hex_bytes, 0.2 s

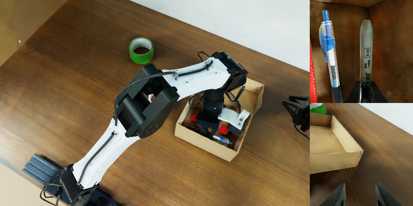R 412 709 382, -55 37 75, 83 14 54, 33. L 162 757 292, 1 89 -46, -41 -41 -81, 10. Camera 811, 0 88 47, 100 0 0

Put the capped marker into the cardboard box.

800800800800800800A807D97AA8AC80F8007FEFFF
